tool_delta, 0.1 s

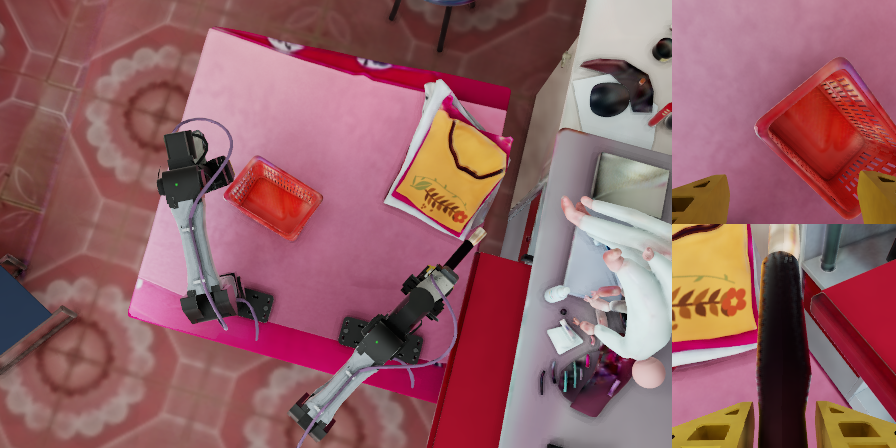R 236 1779 211, 58 51 63, 73 1 -68, 23. L -274 1703 427, 14 94 32, 93 -23 29, 54. Camera 1957, 0 98 18, 100 0 0

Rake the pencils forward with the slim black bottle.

R503525489487502507477 L519452481518517497501
